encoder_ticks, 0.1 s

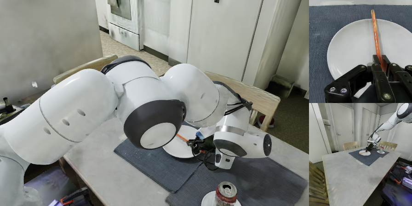R joints -27 56 9 -86 45 110 39, 629 -32 40, -1 82 -57, 100 1 0, 8. Camera 28 -430 783, 56 57 -60, 72 -70 0
1738,2683,2151,1067,2563,3297,2492,8

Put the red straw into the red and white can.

1753,2547,2127,970,2532,3316,2502,0
